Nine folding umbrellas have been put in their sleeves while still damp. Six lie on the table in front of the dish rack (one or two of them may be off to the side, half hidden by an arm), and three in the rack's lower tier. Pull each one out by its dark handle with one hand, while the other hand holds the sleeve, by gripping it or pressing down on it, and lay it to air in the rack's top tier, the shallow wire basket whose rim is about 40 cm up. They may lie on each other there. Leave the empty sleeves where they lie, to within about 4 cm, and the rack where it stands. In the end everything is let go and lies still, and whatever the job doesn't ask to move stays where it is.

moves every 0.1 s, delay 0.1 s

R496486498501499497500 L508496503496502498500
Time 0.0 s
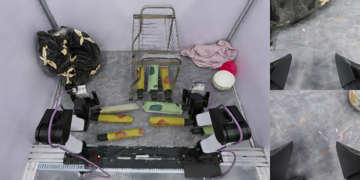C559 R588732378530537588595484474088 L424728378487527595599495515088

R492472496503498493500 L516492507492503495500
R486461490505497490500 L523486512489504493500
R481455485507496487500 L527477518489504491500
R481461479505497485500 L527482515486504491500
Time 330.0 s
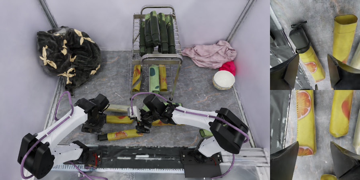C559 R497724325422562488488505599064 L452723323489599502515500599057

R493488494503499509500
R494488494502499509500
R493487495502500509500
R493486496502500510500
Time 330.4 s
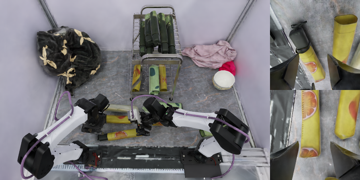C559 R497726322422561486486505599064 L452723323489599502515500599057

R494487495503500509500
R494486496503500509500
R493483499503500509500
R493482502503501509500
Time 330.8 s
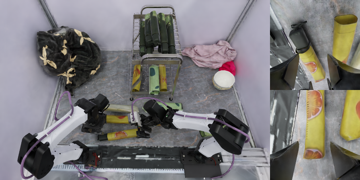C559 R497727319422560484484506599064 L452723323489599502515500599057

R494482504503502508500
R495483504502502508500
R495483504502502508500
R495483503502502507500
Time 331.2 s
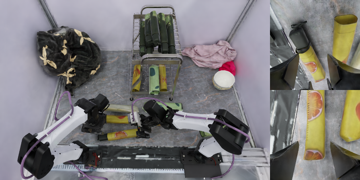C559 R496727319421559484484505599064 L452723323489599502515500599057

R496485504502501507500
R496489503502501505500
R498496502
hold
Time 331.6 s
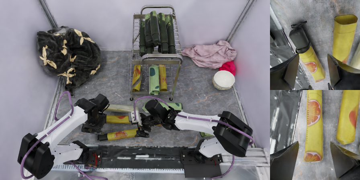C559 R495722320417554486485502599064 L452723323489599502515500599057

R501502501
R501502501
R501503501
R501502501
R501502500
R501502500
R501502500
R501502501
R501502500
R501502500
R501502500
R501502500
R501502500
R501502500
R501502500
R499510499
R497519498500500498500
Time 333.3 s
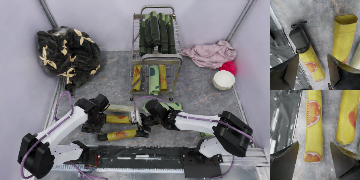C559 R495722320417554486485502599064 L452723323489599502515500599057

R495526498
R492526500
R488521501502500502500
R485518502503500504500
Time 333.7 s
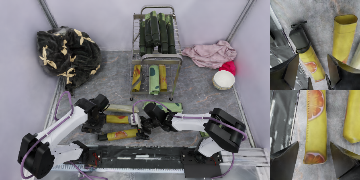C559 R496732318420558485485505599064 L452723323489599502515500599057

R484513504503501505500
R485510503503501505500
R487504503503501505500
R490502502502501504500
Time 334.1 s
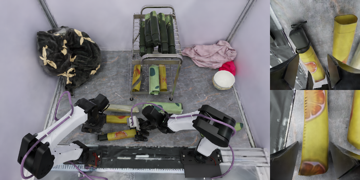C559 R493738319419557485484504599064 L452723323489599502515500599057

R499510499500502499500
R505517496498502496500
R507518495497502495500
R508518495497502494460
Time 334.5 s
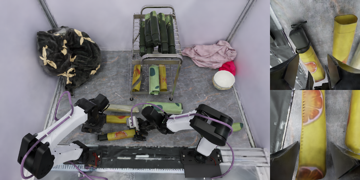C559 R492738319417555486484501599064 L452723323489599502515500599057

R509517494496502493460
R510517493496502493460
R510518493496502492460
R510518493496502492460
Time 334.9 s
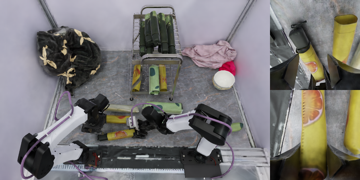C559 R491738320417554487485500599042 L452723323489599502515500599057

R510517493496502492460
R505508494497507495490
R501499494499512498490
R501499492498519499490
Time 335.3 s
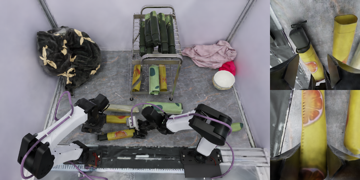C559 R491738320417554488486500599042 L452723323489599502515500599057

R502500492498525499490
R501501495498526499490
R500501499499526499490
R501501504499520499490
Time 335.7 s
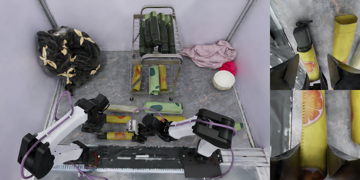C559 R491738315416555502503500600042 L452723323489599502515500599057

R502501506499515499490
R503501506499510499490
R504501505499508499490
R504502505500506499490
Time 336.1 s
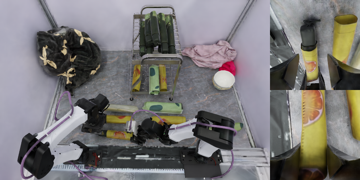C559 R490738315417555510512501599042 L452723323489599502515500599057

R504502505500506499490
R504502505500505499490
R504502505500504499490
R504502504
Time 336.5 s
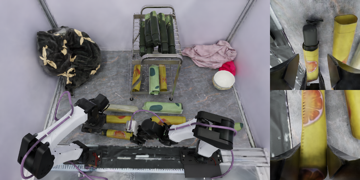C559 R490738315417555512515502599042 L452723323489599502515500599057

R503502502
R503502501
R502502501
R502502501
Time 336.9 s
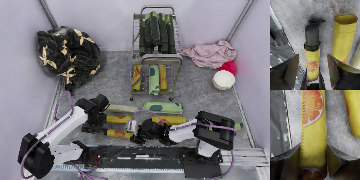C559 R490738316417555513517501599042 L452723323489599502515500599057

R501501500
hold
L499508499
L499516498
L498524497
L498530496
L498531498
